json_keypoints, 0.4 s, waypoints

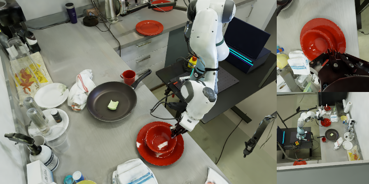R 498 307 53, 33 -10 -94, -90 28 -34, 8. Camera 914 625 985, -34 -56 -76, -85 52 0
{"arm": {"points": [458.6, 318.4, 166.2, 510.5, 302.9, 58.2, 484.9, 310.8, 48.5]}}

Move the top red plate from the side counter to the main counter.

{"arm": {"points": [459.4, 318.9, 166.3, 522.6, 299.4, 62.6, 473.7, 314.4, 44.2]}}
